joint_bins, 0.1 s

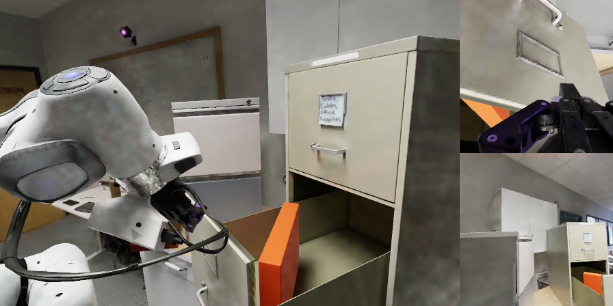R joints -21 -74 -35 -143 -6 98 -45, 162 -239 428, 57 12 -82, -11 99 7, 0. Camera -173 -577 675, 81 55 -21, 55 -83 -6

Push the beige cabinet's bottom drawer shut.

128 129 127 128 127 129 128 0
